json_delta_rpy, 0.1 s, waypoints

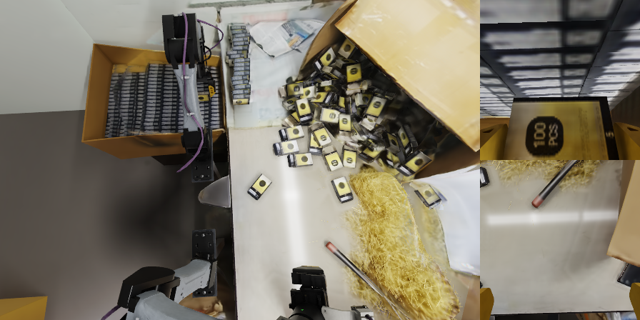R 278 -233 316, 46 0 -89, 0 -100 -1, 93. L -4 476 -37, 0 -60 -80, 100 0 0, 68. Camera 130 -54 837, 2 25 -97, 100 -6 0

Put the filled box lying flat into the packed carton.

{"right": {"position": {"x": -0.1, "y": 0.0, "z": 0.1}}, "left": {"position": {"x": -1.2, "y": 8.6, "z": -16.9}, "rotation": {"roll": 2.8, "pitch": 0.2, "yaw": -0.4}, "grip": 0.67}}
